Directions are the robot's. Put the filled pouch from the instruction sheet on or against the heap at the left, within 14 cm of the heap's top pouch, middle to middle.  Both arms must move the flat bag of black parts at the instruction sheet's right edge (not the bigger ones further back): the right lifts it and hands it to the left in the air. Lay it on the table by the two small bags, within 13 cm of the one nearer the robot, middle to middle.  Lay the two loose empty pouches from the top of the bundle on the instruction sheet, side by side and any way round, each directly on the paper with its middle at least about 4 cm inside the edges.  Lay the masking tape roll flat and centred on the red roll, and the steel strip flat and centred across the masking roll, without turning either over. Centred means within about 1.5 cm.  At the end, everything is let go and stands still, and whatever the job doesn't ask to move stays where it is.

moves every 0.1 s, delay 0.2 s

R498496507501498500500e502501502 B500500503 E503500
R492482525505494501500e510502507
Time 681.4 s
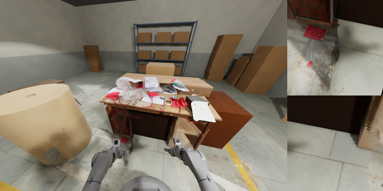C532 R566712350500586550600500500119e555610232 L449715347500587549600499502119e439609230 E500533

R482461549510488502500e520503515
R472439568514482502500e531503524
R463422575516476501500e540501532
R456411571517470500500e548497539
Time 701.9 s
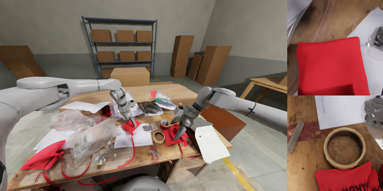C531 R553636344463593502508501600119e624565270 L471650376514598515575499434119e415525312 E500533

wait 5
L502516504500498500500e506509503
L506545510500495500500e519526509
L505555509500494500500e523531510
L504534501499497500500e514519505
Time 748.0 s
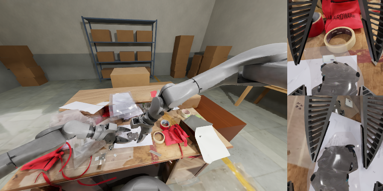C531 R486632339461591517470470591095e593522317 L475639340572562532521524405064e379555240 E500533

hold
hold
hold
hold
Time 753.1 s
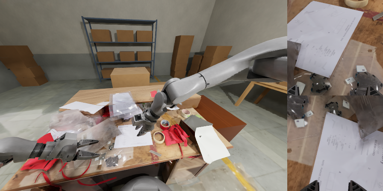C531 R488628339461591517470470591035e595518315 L425639319562569537551500414083e383548208 E500533

L494473479492497509500e501470486
L496478478493497509500e502473489
L498483480494498507500e502477491
L499489483495498505500e502483494
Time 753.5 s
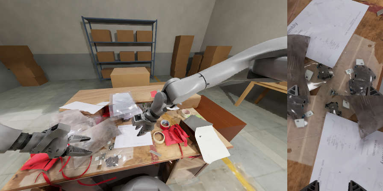C531 R488628339461591517470470591035e595518315 L420625314549580534557500418083e383537202 E500533

L500494488496499503500e501490497
L501499493e500496499
L501500497
hold
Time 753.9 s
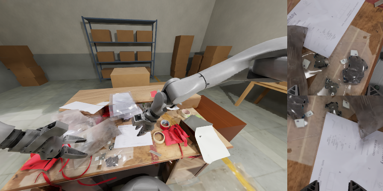C531 R488628339461591517470470591035e595518315 L419621309543585531558500419083e384530200 E500533

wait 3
R504502503499502499500e501500500
R517505513498508498500e504499498
R535508526496516497500e510499494
R554511537494524496500e515499491
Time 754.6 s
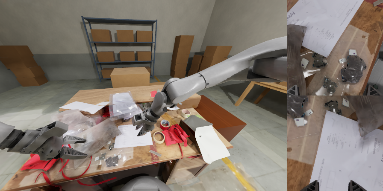C531 R489628340462591517472471592035e596518315 L419621309543585530558499419083e384530200 E500533

R569512541492531496500e519499488
R581512540490535496500e521499486
R587510534489538496500e522500484
R588508524488540497500e522501482
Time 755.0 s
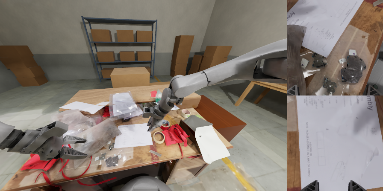C531 R511633352474595518505483598035e601518312 L419621309543585530558499419083e383530200 E500533

R585506513487540499500e523501481
R578503505487540501500e522502479
R568500500488538503500e520502479
R557498495489534504500e518503481
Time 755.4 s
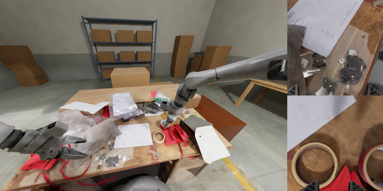C531 R544636360485598510557501582035e610518305 L419621309543585530558499419083e383530200 E500533

R545496494490529504500e515503483
R534496495492523504500e511503486
R525497496494517504500e509503489
R515498497497511502500e506502493
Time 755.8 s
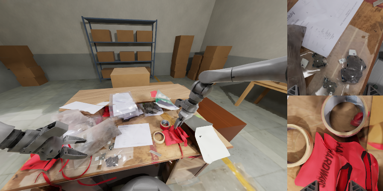C531 R564635358482598501586516548035e617519298 L419621309543585530558499419083e383530200 E500533

R507500498499505501500e502501497
R504501500
R502501501
R503501501
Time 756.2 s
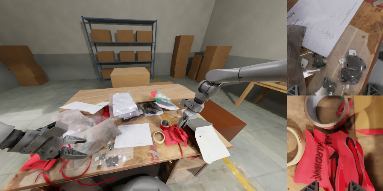C531 R568634357479598499591520536035e619520295 L419621309543585530558499419083e383530200 E500533

R503501501
R503502501
R502502501
hold
hold
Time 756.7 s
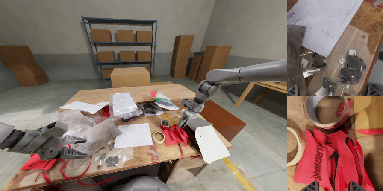C531 R569634357478598499591521535035e619520295 L419621309543585530558499419083e383530200 E500533

hold
R500508500e498503503
R501521500e498509505
R501525499e497511505
R500515498e498507504
R499505498
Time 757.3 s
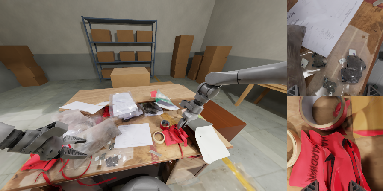C531 R569639357479598500591520536035e619521296 L419621309543585530558499419083e383530200 E500533

hold
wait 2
R496510500e497504504
R491528500e494512508
R491534498e494514509
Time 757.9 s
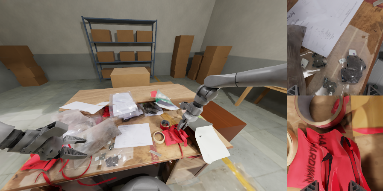C531 R569642357479598499591520535035e619523296 L419621309543585530558499419083e383530200 E500533

R496521496e496509505
R500507498
hold
hold
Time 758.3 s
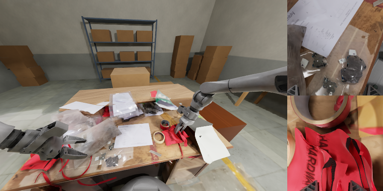C531 R566651356478598499591521535035e617526298 L419621309543585530558499419083e383530200 E500533

hold
R501500500500500499495
R501500500500500499495
R499500499500500500490
R498500499499501501490
R499500500499501500490
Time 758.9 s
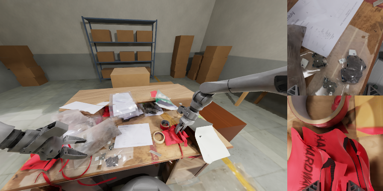C531 R567651357479598499591520536030e617526299 L419621309543585530558499419083e383530200 E500533

R499500499500500500490
R500500499500500500490
R501499500500500500491
R501499501500500500495
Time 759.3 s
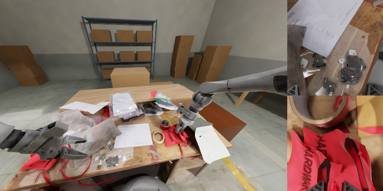C531 R566651356479598499591520535019e617526299 L419621309543585530558499419083e383530200 E500533

R501500501500500500495
R500500501500500500495
R500500500500500500505
hold
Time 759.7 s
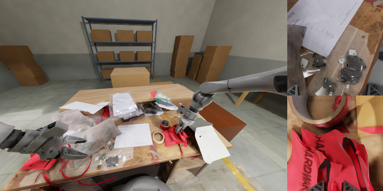C531 R566651357479598499592520535019e617526299 L419621309543585530558499419083e383530200 E500533

hold
R501481499e503491496
R503448496e508477488
R502438495e509473485
R501462499e506484490
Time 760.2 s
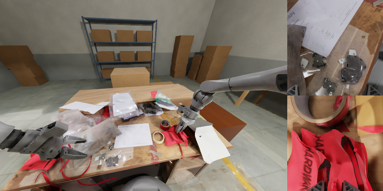C531 R567646356479598498591520535019e618524298 L419621309543585530558499419083e383530200 E500533

R500487500
R499498499
hold
hold
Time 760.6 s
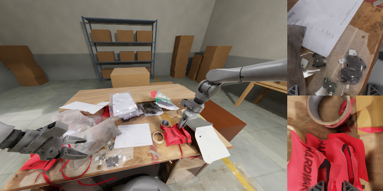C531 R568634355479598499591520535019e620519295 L419621309543585530558499419083e383530200 E500533

hold
hold
hold
hold
hold
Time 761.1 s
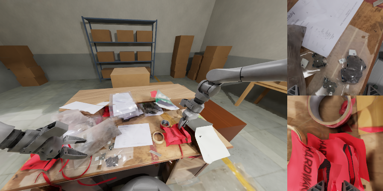C531 R567633355479598499591520535019e620519295 L419621309543585530558499419083e383530200 E500533

hold
hold
R495502502e499502501
R479507505502500503500e498506504
R457513509504500507500e496513507
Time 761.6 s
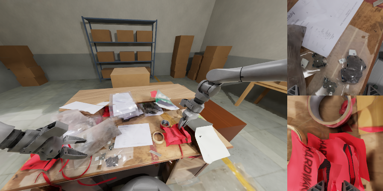C531 R567633355479598499591520535019e620519295 L419621309543585530558499419083e383530200 E500533

R437518512504501510500e494521510
R422522511504504512500e491529513
R413525505503506513500e491535512
R409523501501509515500e490539510
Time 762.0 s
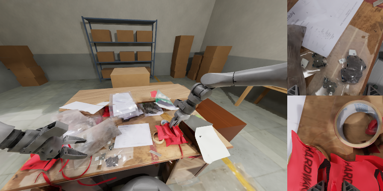C531 R552636359470595504590526535019e618523297 L419621309543585530558499419083e383530200 E500533

R410521495499512516500e489543508
R417519491496515515500e489545504
R426517486493517514500e489546500
R439517483491518512500e489545496
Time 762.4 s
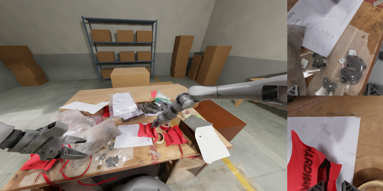C531 R516642362453587512586544525019e614537301 L419621309543585530558499419083e383530200 E500533

R452517480490518509500e490542493
R463517479489517507500e491537491
R473515479489515506500e492531491
R482512482491511504500e494524492
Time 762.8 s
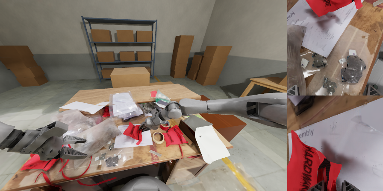C531 R490647357442580517580560495019e610555300 L419621309543585530558499419083e383530200 E500533

R490508488494507502500e496515495
R495505494497503501500e498507498
R498501499
R498500501
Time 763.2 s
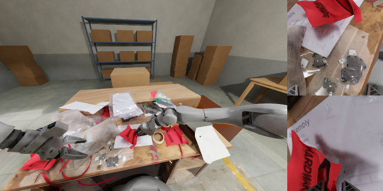C531 R484650351441579517576561478019e608563297 L419621309543585530558499419083e383530200 E500533

R499499502
R499499502
hold
hold
hold
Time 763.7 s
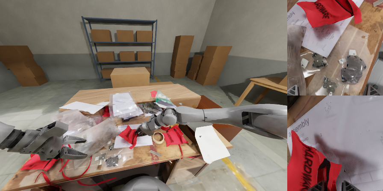C531 R484650351441579517575562477019e608563297 L419621309543585530558499419083e383530200 E500533

R499511501e497504500
R499531502e492512499
R501538499e491514498
R500524496e495509499
R500508497
R500502498
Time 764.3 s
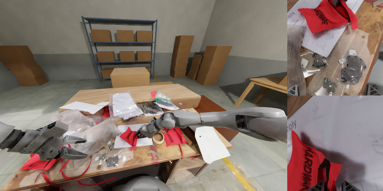C531 R484660352441579517575562476019e606566297 L419621309543585530558499419083e383530200 E500533

hold
hold
hold
hold
hold
